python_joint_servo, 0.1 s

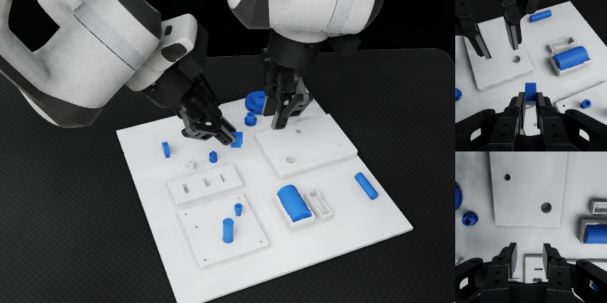R joints -1 17 13 -127 9 142 30, 530 -115 117, -6 16 -99, -95 -32 0, 28. L joints 13 24 -34 -128 -51 147 76, 497 -31 111, -6 -63 -77, -100 8 1, 11. Camera -119 -2 700, 70 -4 -72, -5 -100 0
right.servo_j([-0.022, 0.303, 0.229, -2.209, 0.161, 2.473, 0.529])
right.gripper.move(0.028)
left.servo_j([0.229, 0.425, -0.593, -2.232, -0.889, 2.558, 1.327])
left.gripper.move(0.011)

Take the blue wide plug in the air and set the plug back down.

right.servo_j([-0.011, 0.280, 0.237, -2.228, 0.167, 2.475, 0.550])
left.servo_j([0.234, 0.408, -0.648, -2.271, -1.069, 2.697, 1.321])
left.gripper.move(0.000)
